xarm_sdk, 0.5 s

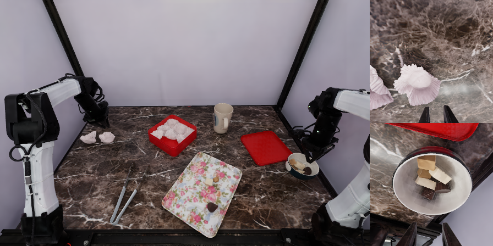R 246 -471 115, -17 -5 -98, 43 -90 -3, 31. L 460 385 96, 12 -18 -98, 7 -98 19, 18. Camera -171 -3 652, 76 1 -65, 0 -100 -1
right.set_servo_cartesian([245.5, -471.5, 115.1, -178.4, 10.3, 26.0])
right.set_gripper_position(281)
left.set_servo_cartesian([459.6, 384.5, 96.0, 169.1, -6.1, 5.2])
left.set_gripper_position(158)

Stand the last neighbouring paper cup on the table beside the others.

right.set_gripper_position(273)
left.set_servo_cartesian([432.3, 209.6, 117.4, 164.0, -2.2, 23.6])
left.set_gripper_position(167)
